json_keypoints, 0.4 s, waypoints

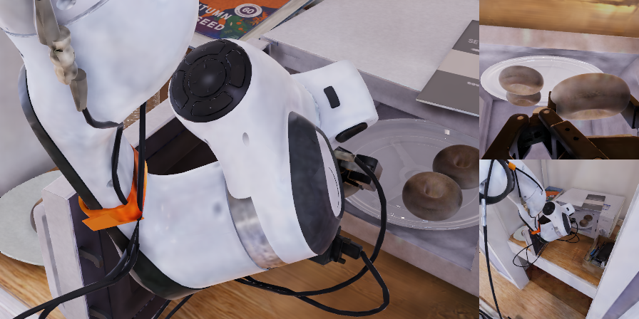R 747 -11 140, 72 5 -69, -8 100 -1, 65. Camera 117 -334 641, 66 48 -57, 59 -81 0
{"arm": {"points": [660.1, -17.3, 222.6, 750.1, -53.4, 140.3, 743.1, 30.8, 139.0]}}

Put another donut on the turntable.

{"arm": {"points": [715.1, -14.5, 176.4, 807.8, -28.5, 98.4, 804.1, 15.3, 98.6]}}
